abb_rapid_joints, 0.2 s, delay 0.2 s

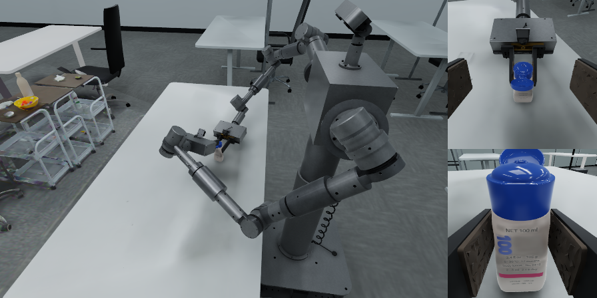R joints 123 -56 -147 -94 8 -17 47, 395 -119 70, 34 92 -20, 94 -34 -1, 37. L joints 42 107 -82 -71 -77 82 67, 428 -34 180, -30 -85 -42, -94 34 -1, 78. Camera 247 849 833, 10 -78 -62, -99 -13 0
T_ROB_R: MoveAbsJ [123.5,-55.8,-146.8,-93.7,8.0,-17.5,47.3], vmax, fine, tool0;
T_ROB_R: g_MoveTo 36.5;
T_ROB_L: MoveAbsJ [42.3,107.2,-81.6,-70.9,-77.1,82.2,66.9], vmax, fine, tool0;
T_ROB_L: g_MoveTo 77.7;

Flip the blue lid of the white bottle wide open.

T_ROB_R: MoveAbsJ [123.4,-56.0,-146.9,-93.7,7.8,-17.2,47.1], vmax, fine, tool0;
T_ROB_R: g_MoveTo 55.6;
T_ROB_L: MoveAbsJ [42.3,107.5,-81.4,-70.8,-77.0,82.2,67.0], vmax, fine, tool0;
T_ROB_L: g_MoveTo 78.0;
